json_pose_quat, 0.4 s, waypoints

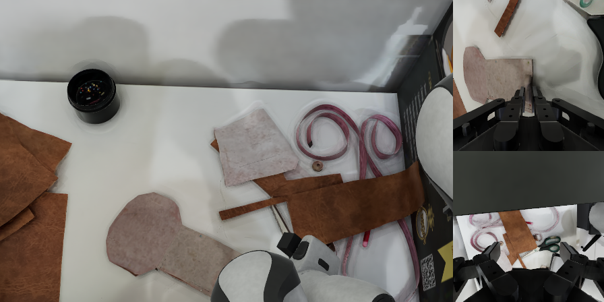R 326 -239 302, -2 1 -100, -100 5 2, 85. L 224 15 25, 25 52 -82, -34 -74 -58, 9. Camera 67 13 882, 42 4 -91, 9 -100 0
{"right": {"position": [0.326, -0.239, 0.302], "rotation": [0.001, 0.691, -0.723, -0.011], "gripper": 0.085}, "left": {"position": [0.224, 0.015, 0.025], "rotation": [0.295, -0.931, 0.202, -0.069], "gripper": 0.009}}

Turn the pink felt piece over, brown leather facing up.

{"left": {"position": [0.231, 0.037, 0.119], "rotation": [0.195, -0.958, 0.207, -0.042], "gripper": 0.000}}
